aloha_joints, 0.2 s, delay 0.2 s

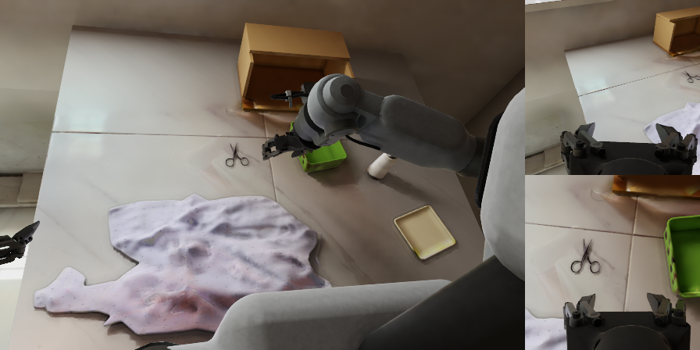R joints 21 52 -55 104 156 -29 81, 503 -64 104, 28 7 -96, 15 -99 -3, 77. L joints 135 -48 -113 -123 -53 34 48, 298 447 227, 75 -31 -58, -39 -92 -1, 89. Camera -12 202 857, 51 -24 -83, -12 -97 21
[2.354, -0.838, -1.979, -2.148, -0.917, 0.590, 0.846, 1.00, 0.364, 0.912, -0.953, 1.807, 2.720, -0.513, 1.416, 0.86]

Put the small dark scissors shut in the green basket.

[2.354, -0.838, -1.979, -2.148, -0.917, 0.590, 0.846, 1.00, 0.399, 1.255, -1.104, 1.374, 2.780, -0.538, 1.330, 0.86]
